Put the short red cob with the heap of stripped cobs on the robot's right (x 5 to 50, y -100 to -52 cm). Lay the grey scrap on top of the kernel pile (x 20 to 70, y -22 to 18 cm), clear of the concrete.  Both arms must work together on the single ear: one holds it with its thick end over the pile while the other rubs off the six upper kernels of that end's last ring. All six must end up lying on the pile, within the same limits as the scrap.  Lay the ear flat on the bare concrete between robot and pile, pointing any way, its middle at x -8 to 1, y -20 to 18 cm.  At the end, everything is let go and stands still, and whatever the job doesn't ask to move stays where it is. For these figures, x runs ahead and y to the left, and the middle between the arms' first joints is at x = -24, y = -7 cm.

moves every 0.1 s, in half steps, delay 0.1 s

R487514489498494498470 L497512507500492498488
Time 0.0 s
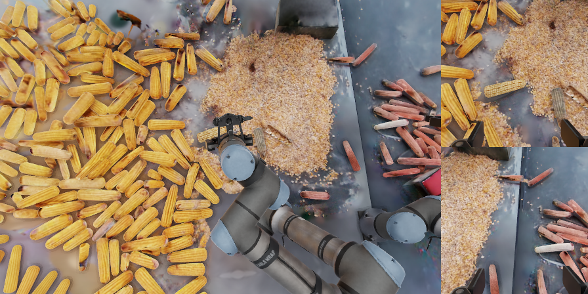C575 R689705333494587549599501510088 L508709317496589546599499512088

R474528477497486497470 L496524511497482495488
R446560453492472492470 L491552525494462491488
R423586432489458486490 L488576538491446486490
R397612411484446483482 L485600549488430482500
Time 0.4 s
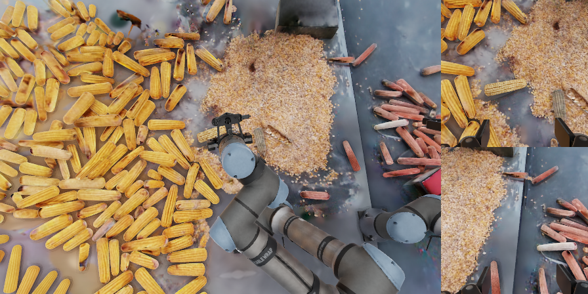C575 R686708331493588548599500515068 L508712318494589545598497519076

R384630397481438480500 L482616557487418478500
R374642388481432478500 L481626562484410477500
R371648384479430478500 L480632564484406477500
R368650381479428478500 L480634566484404475500
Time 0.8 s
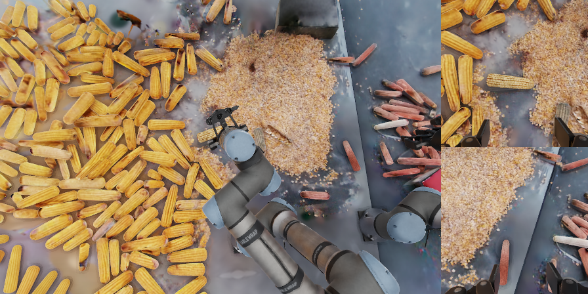C575 R672723319489591539592495539057 L505725325489592537587491549076

R368652381479428478500 L480636566484402475500
R367652379481428478500 L482638566484402475500
R367652377481426478500 L482638566482402475500
R367652377481426478500 L482638566482402475500
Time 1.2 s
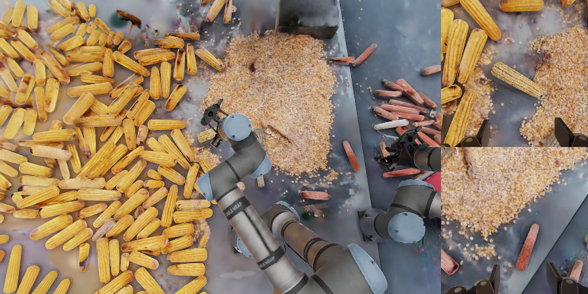C575 R655741305487596527575492566057 L503741333487596525558487580076

R367652377478426476500 L482638566482402477500
R365652377479428478500 L480634566484404477500
R367652377478428476500 L480634566484404477500
R375644383481430478500 L482628564484408477500
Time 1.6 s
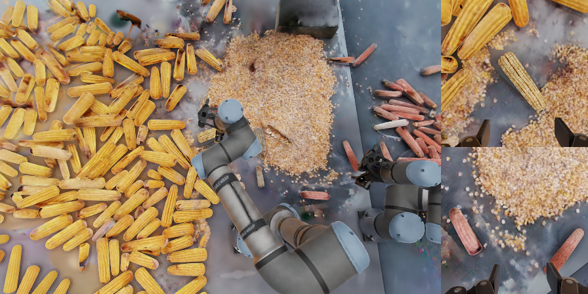C575 R639759291490598515551492586057 L501758340490599513520490597076

R380638388481434480500 L483620559485414479500
R398620403483442481500 L485604553487426480500
R411604416486450485500 L488590546488436484500
R434580437489462488500 L492568535491452488500
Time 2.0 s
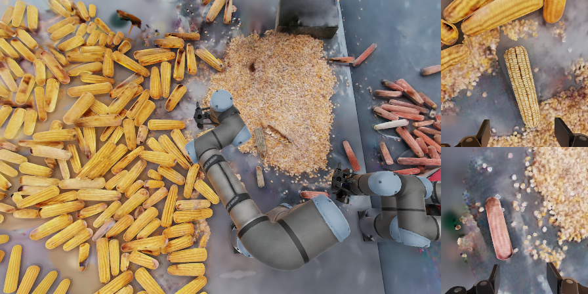C575 R624775277496600505525497597057 L499772347496600504484496599076

R450560454492472492500 L494550526494464491500
R469538470495482495500 L496532517497476495500
R481524482497490497500 L496518511499486496500
R491512490 L497508507500492498500
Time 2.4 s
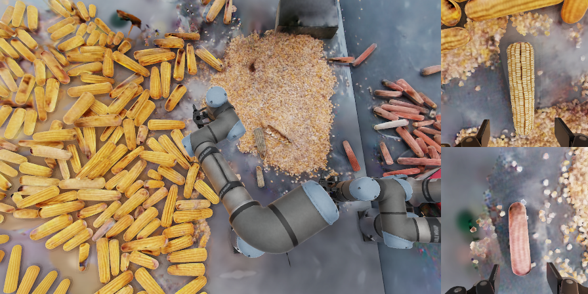C575 R617783271499600501512499599057 L498779351500600500467500594076

R497506495 L499504504
R500504498
hold
hold
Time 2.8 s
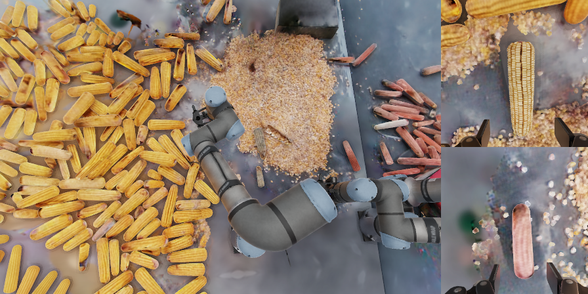C575 R616784270500600500510500600057 L498780351500600500465500594076

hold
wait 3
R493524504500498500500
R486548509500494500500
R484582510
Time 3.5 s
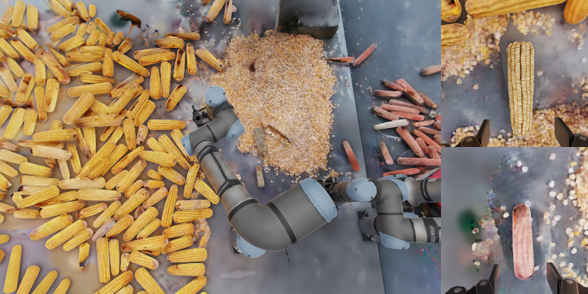C575 R616785270500600500510500600057 L498780351500600500465500593076

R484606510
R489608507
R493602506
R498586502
